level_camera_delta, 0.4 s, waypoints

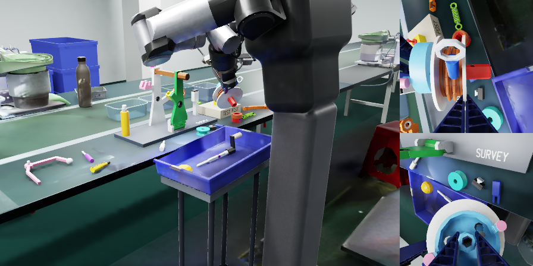R 95 307 1451, -25 81 -52, 48 57 66, 21. L 98 310 1363, 16 77 62, 42 51 -75, 4. Camera 473, 0 33 94, 100 -1 0

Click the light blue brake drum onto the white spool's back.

R504504496500500500479 L500500500500500500496
